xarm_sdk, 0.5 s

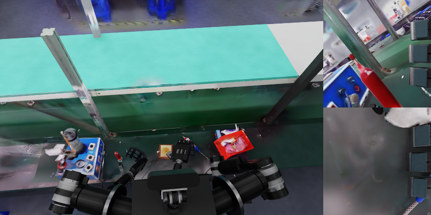R 314 -129 11, -22 -23 -95, -53 85 -8, 43, tips -110 -66 130, -110 -112 129, -86 -133 134, -62 -150 126. L 293 270 89, 63 78 -1, 78 -63 0, 56, tips -111 61 134, -117 124 136, -93 143 134, -69 162 127. Camera -154 39 1380, 55 -3 -84, -8 -100 -1
right.set_servo_cartesian([313.7, -129.0, 11.2, -175.3, -17.9, -149.6])
right.set_gripper_position(324)
right.move_thumb(-110.2, -65.6, 130.4)
right.move_index(-109.5, -112.1, 129.2)
right.move_middle(-86.3, -132.8, 133.6)
right.move_ring(-62.2, -150.5, 125.9)
left.set_servo_cartesian([292.8, 270.5, 89.0, 172.4, -89.2, 58.8])
left.set_gripper_position(414)
left.move_thumb(-110.9, 60.9, 134.1)
left.move_index(-117.5, 124.1, 135.9)
left.move_middle(-93.0, 143.1, 134.4)
left.move_ring(-69.2, 161.8, 127.2)

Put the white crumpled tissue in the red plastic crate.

right.set_servo_cartesian([314.0, -126.5, 10.1, -175.3, -17.7, -125.7])
right.set_gripper_position(318)
right.move_thumb(-112.2, -65.3, 130.4)
right.move_index(-109.2, -111.7, 129.3)
right.move_middle(-86.0, -132.5, 133.5)
right.move_ring(-62.1, -150.4, 125.9)
left.set_servo_cartesian([292.9, 270.5, 88.8, 173.1, -89.2, 58.1])
left.set_gripper_position(405)
left.move_thumb(-110.8, 61.0, 134.1)
left.move_index(-117.4, 124.0, 136.1)
left.move_middle(-92.9, 143.0, 134.3)
left.move_ring(-69.1, 161.7, 127.0)
